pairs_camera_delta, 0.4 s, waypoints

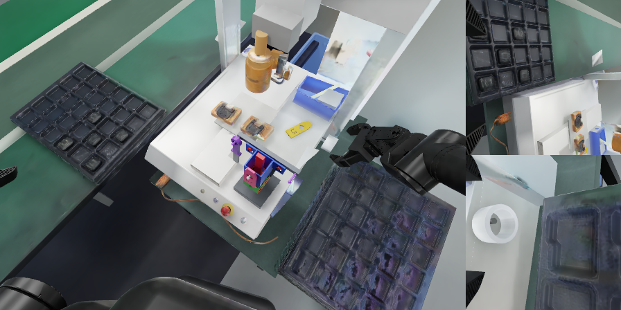R 344 -34 788, -27 -6 96, -58 80 -11, 94. L -512 0 564, 56 -27 78, 73 61 -31, 94. Camera 711, 0 -44 -90

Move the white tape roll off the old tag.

R: position x=+5 y=-3 z=+0 rotation rx=-0.4 ry=+1.5 rz=-2.0
